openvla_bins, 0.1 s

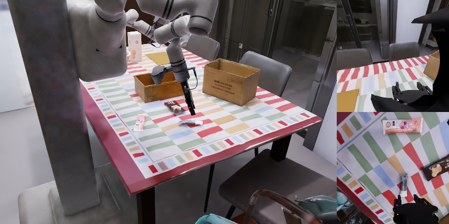R 99 -13 1128, 30 83 46, 5 -50 86, 44. L 60 -349 1566, 80 42 42, 20 47 -86, 62. Camera 622, 1 -87 -49

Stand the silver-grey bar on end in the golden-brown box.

121 134 132 128 130 130 179 128 128 128 128 128 128 255
